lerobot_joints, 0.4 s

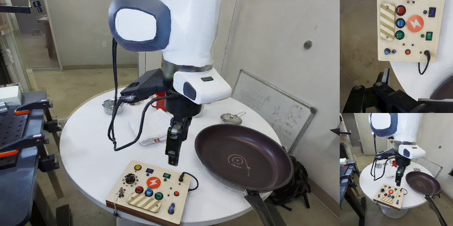R joints -15 32 -16 -118 15 149 0, 502 -308 171, 1 0 -100, 66 75 0, 88. Camera 322 -597 474, 40 76 -51, 90 -42 7
{"j1.pos": -15.2, "j2.pos": 32.4, "j3.pos": -15.9, "j4.pos": -118.1, "j5.pos": 14.8, "j6.pos": 148.8, "j7.pos": -0.4, "grip.pos": 100}

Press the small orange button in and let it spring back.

{"j1.pos": -13.8, "j2.pos": 29.5, "j3.pos": -17.0, "j4.pos": -120.7, "j5.pos": 14.3, "j6.pos": 148.4, "j7.pos": 0.9, "grip.pos": 100}
